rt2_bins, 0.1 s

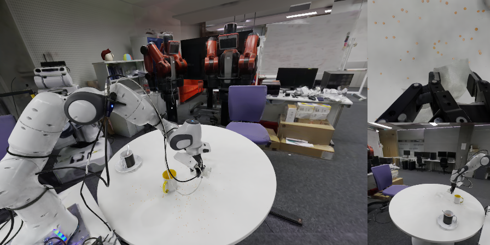R 617 -252 68, 0 1 -100, 0 100 1, 38. Camera 127 -690 696, 64 65 -41, 68 -73 -8

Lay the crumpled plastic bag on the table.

0 119 123 128 128 128 123 255
